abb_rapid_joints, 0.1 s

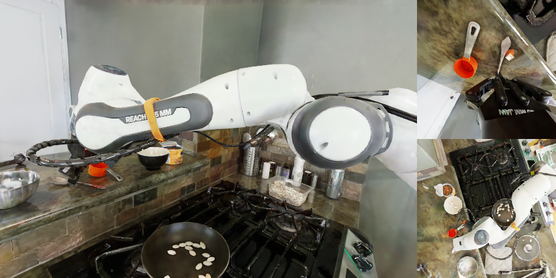R joints 15 53 10 -51 -15 133 -14, 850 302 188, 47 10 -88, -58 78 -23, 5. Camera 225 489 444, 61 -77 -20, -77 -63 7
MoveAbsJ [15.5,53.3,9.6,-50.6,-15.5,132.6,-13.8], vmax, fine, tool0;
g_MoveTo 5.3;

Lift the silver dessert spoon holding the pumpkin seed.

MoveAbsJ [15.3,52.2,9.6,-52.4,-15.5,133.3,-13.6], vmax, fine, tool0;
g_MoveTo 45.1;
